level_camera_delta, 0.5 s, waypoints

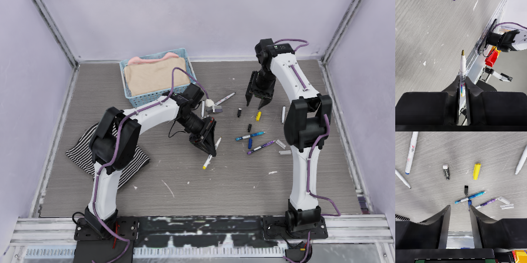R 195 837 588, -8 99 12, 95 11 -29, 39. L 36 848 397, 72 59 -36, 51 -81 -29, 9. Camera 949, -2 87 49, 100 2 0

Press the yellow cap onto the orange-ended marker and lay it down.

R534538520500505487501 L496494466492524497491
